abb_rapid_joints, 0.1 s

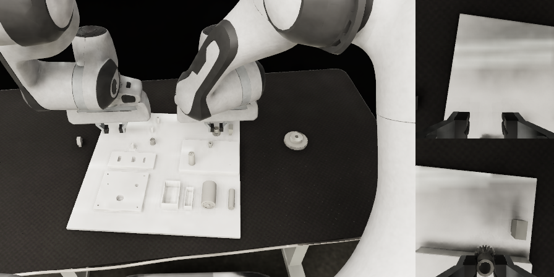R joints 14 33 4 -120 -5 153 68, 548 -73 57, 0 -1 -100, -2 -100 1, 15. L joints -8 33 3 -122 -2 154 41, 565 195 53, 0 1 -100, 0 -100 -1, 29. Camera -122 3 726, 69 -5 -73, -7 -100 0
T_ROB_R: MoveAbsJ [14.2,32.9,3.7,-120.2,-4.8,152.9,67.6], vmax, fine, tool0;
T_ROB_R: g_MoveTo 14.8;
T_ROB_L: MoveAbsJ [-8.5,32.7,2.7,-121.7,-2.4,154.2,41.0], vmax, fine, tool0;
T_ROB_L: g_MoveTo 29.4;

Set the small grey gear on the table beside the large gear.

T_ROB_R: MoveAbsJ [10.1,29.9,4.6,-125.4,-4.3,155.0,62.6], vmax, fine, tool0;
T_ROB_R: g_MoveTo 0.0;
T_ROB_L: MoveAbsJ [-11.7,32.2,2.2,-122.9,-2.7,155.0,37.4], vmax, fine, tool0;
T_ROB_L: g_MoveTo 31.0;
